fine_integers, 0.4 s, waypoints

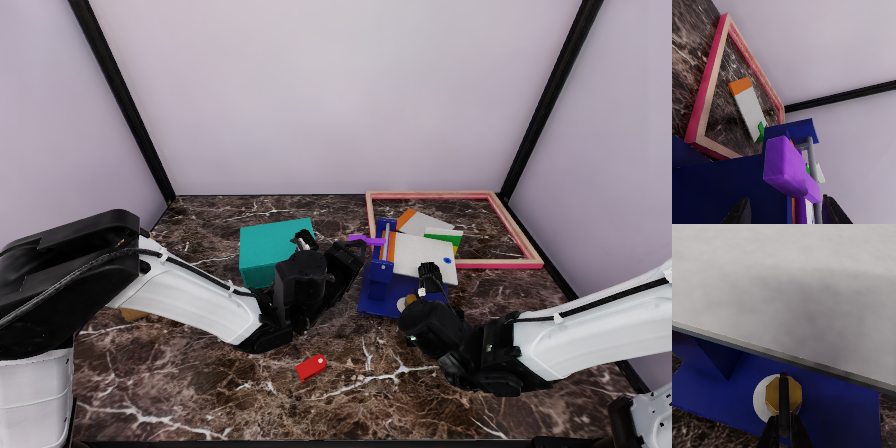R 254 -164 67, 87 5 -50, 6 -100 1, 6. L 322 -37 156, 83 -54 -12, -5 -28 96, 42. Camera -89 1 581, 76 1 -65, 0 -100 -1
25431,-16387,6720,-26951,-930,-15635,580,32178,-3712,15594,16637,6324,9304,4166

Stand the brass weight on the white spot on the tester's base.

25711,-15823,5740,-26898,-1096,-15658,0,32185,-3711,15620,16631,6321,9309,4238
